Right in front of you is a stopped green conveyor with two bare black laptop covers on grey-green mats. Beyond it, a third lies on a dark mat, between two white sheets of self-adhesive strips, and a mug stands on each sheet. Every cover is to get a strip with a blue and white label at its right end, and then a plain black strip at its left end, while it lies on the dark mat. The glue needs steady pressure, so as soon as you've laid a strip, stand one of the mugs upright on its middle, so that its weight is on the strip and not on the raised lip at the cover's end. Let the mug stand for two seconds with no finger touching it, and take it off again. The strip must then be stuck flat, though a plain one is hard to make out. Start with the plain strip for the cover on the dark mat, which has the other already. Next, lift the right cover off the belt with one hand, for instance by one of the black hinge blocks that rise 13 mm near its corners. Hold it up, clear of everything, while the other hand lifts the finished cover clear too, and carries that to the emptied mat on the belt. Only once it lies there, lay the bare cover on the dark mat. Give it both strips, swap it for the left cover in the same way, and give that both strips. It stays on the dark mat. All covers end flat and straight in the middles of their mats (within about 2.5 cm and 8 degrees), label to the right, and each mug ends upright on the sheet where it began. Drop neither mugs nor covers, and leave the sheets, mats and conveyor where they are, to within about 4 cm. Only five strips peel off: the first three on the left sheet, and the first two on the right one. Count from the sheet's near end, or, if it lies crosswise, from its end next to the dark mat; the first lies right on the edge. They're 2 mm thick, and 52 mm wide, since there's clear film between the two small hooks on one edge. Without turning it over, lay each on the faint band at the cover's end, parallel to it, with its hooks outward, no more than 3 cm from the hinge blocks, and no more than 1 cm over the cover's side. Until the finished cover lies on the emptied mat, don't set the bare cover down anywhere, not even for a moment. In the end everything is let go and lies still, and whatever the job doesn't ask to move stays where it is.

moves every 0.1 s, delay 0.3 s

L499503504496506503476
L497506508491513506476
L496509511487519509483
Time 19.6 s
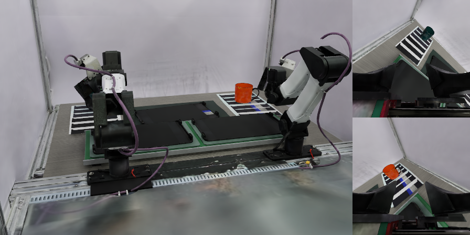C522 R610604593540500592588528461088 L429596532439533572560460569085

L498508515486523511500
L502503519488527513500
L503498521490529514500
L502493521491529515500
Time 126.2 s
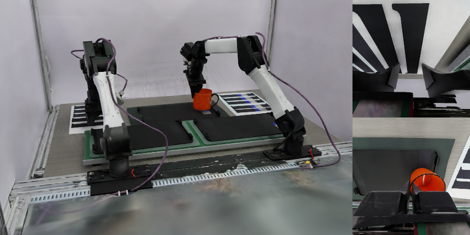C522 R521622617487587547597500526005 L409640576506600502526500403064

R500511497
R500512496
R499510496
R498508497
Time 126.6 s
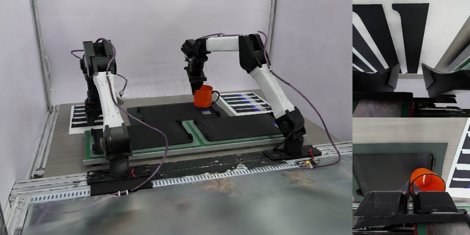C522 R522621618488586550597499524005 L409640576506600502526500403064

R498506497
R497503498
R497501499
R497499500
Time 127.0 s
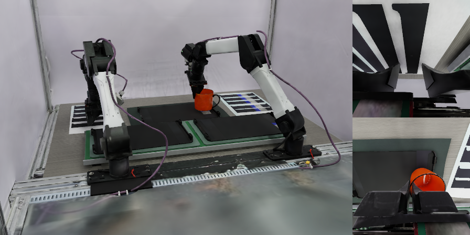C522 R522624617489586549597499524005 L409640576506600502526500403064

R498500499
R498500498
R499500498
R499500498
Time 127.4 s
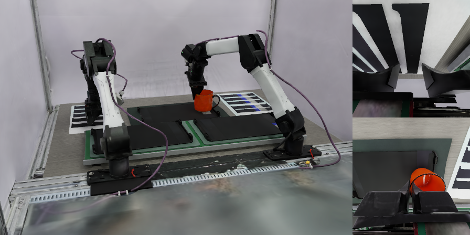C522 R522624617488586550597499524005 L409640576506600502526500403064

R499500498
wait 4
R500501499500499500540
R500501499500499500540
R500501499500499500540
R501508499498499499510
R501514498497500498505
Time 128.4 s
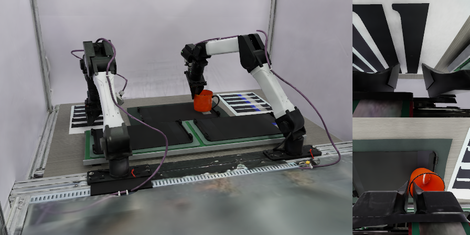C522 R521623617487585551597500524042 L409640576506600502526500403064

R502516497497500497500
R502516497497500497500
R501515498497500498500
R501513499497500498500 L501503499
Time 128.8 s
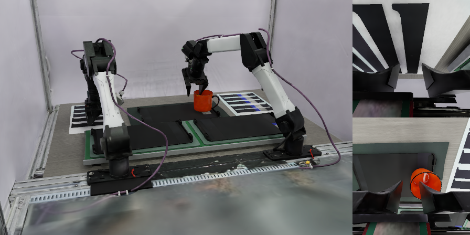C522 R521620618486584552597501524051 L409640576506600502526500403064

R500512499 L501506498499500499500
R500510499 L501507498
R500505500 L501509497
L502512496497500499500
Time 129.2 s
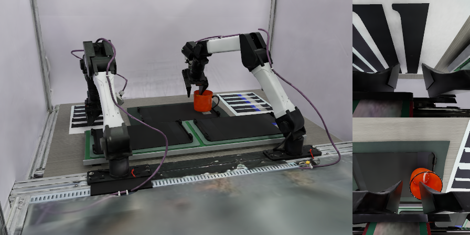C522 R521623617487585551597500524051 L409640576506600502526500403064

R500494500 L502513496497500499500
R500494500 L502512496497500499500
R499494500 L502512496
R499494501 L502512496
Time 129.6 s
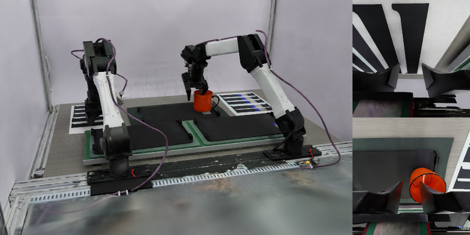C522 R522626617489586549597499524051 L409640576506600502526500403064

R499494501 L501512496
R499496501 L501512496
R499497500 L501512496
R500497500 L502512496
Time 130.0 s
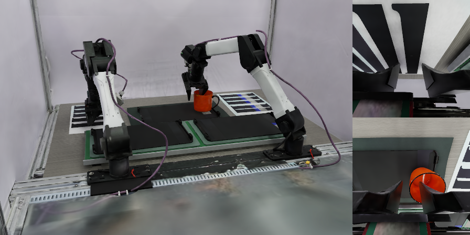C522 R522625617488586549597499524051 L409640576506600502526500403064

R500497500 L501511497
R500498500 L500509499
R499498500 L500506500
R499498500 L500503500
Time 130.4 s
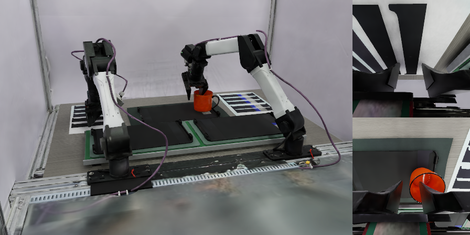C522 R522625617488586549597499524051 L410641575507600500526498403064

R499498500 L500503500
L500503500
L500503500
L500503500
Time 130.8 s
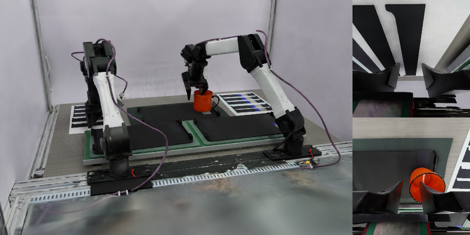C522 R522625617488586550597499524051 L410642575507600499526498403064

L500503500
L500503500
L500503500
R500499500500500500460 L500503500500500499478
R500499500500500500460 L499503500500500500478
R500499500500499500460 L500502499500500499484
R500500500500500500486 L501502497498500499493
R500500499500500500495 L501502497499500499493
R500500499500500500495 L501502497499500499493
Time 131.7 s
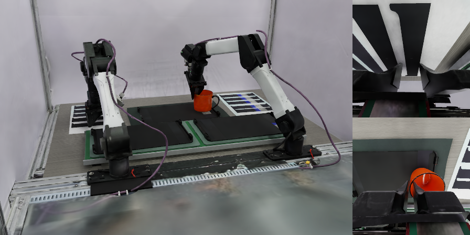C522 R521624617488586550597499524005 L410642576506600501526500403049

R501500500500500500495 L502502497
R501488499 L500486497
R501476498 L499470497
R501457496 L497449496
R501442498 L494429497500498499490
R512444506 L502427499502490500490
R526457512501500499495 L513436496502483499504
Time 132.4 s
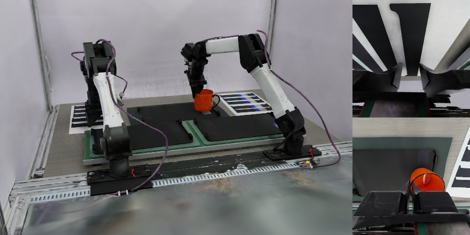C522 R522620616488587548597500525005 L409640576507600499526497403049

R539489517497500496495 L527460492499479497500
R548513523494501493495 L534474493499478497500
R550519529495501494495 L538479500501479498500
R545517532497500495495 L538481505503478498500
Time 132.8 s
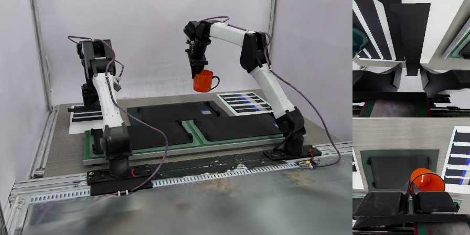C522 R525599619483583553597504525005 L409623577506600501539499408049

R538516532499498497495 L536482505504478499500
R534516531500497498495 L533482505505477499500
R534514533501497499495 L533483506506477499500
R535512535502497499495 L533483508507477499500
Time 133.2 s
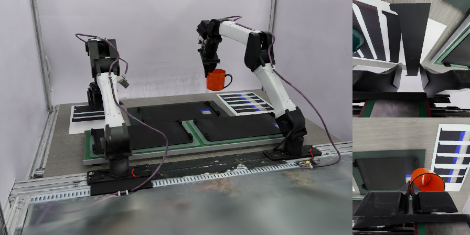C522 R540602627488586549597501522005 L420623577506600500555496416049

R535513538503497500495 L533481510508478500500
R535513540504497500495 L533479511509478500500
R534509541506498501495 L533479512509478500500
R533505542508498502495 L533479511509477500500
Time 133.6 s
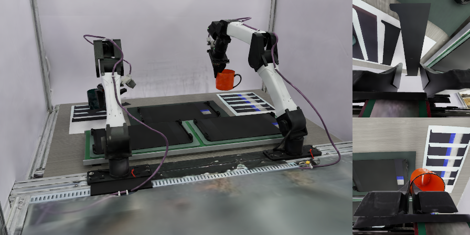C522 R551604633488587548597501523005 L428625578507600498568494427049

R533504543510498502495 L532478512510477501500
R534504544511497502495 L532479512510477501500
R534506544512497502495 L531479512510478501500
R529520540508497501495 L532478513510476501500
